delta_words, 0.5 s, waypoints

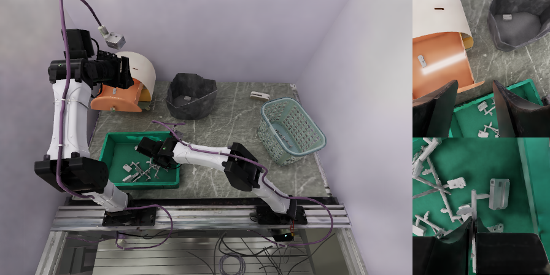R -165 803 354, -16 85 50, 91 32 -25, 6. L -273 504 537, 27 59 76, 95 -1 -32, 49. Camera 852, 3 86 51, 100 -4 0

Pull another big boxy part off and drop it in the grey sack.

R left 16 up 126 away 26 tipaway 14 ccw 14 tipleft 1 close 5 L right 0 open 1
